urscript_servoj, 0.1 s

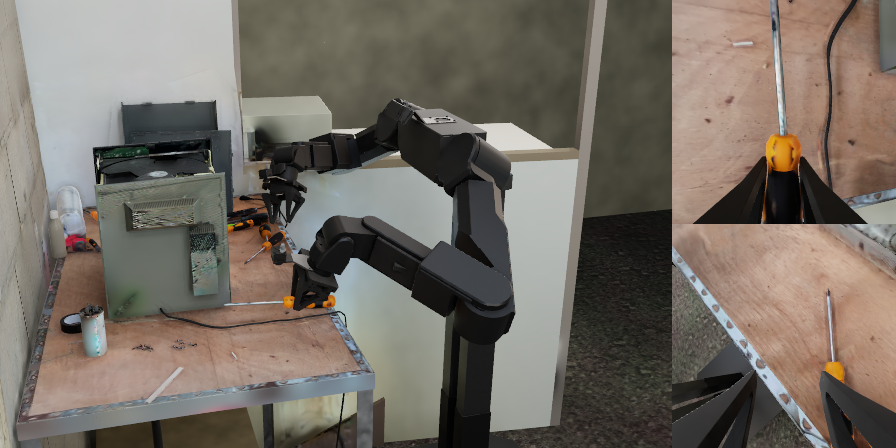R joints -24 62 28 -125 -81 -1 69, 447 -212 92, 26 54 -80, 71 -67 -22, 48. L joints 34 -56 -34 123 70 48 -75, 519 273 92, 44 -25 -86, -5 -97 26, 25. Torso joints 20. Base. Camera 846 1683 783, -26 -90 -34, -96 28 0
servoj([-0.4199, 1.0773, 0.4801, -2.1754, -1.4151, -0.0103, 1.2016]) # right
rq_move(133) # right
servoj([0.5970, -0.9792, -0.5913, 2.1490, 1.2297, 0.8380, -1.3033]) # left
rq_move(191) # left
set_torso([0.020])
set_base([0.000, 0.000, 0.0000])

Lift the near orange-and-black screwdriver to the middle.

servoj([-0.4438, 1.0863, 0.5056, -2.1557, -1.3592, 0.0304, 1.2488]) # right
rq_move(131) # right
servoj([0.6238, -1.0134, -0.6322, 2.0775, 1.2095, 0.7609, -1.3292]) # left
rq_move(255) # left
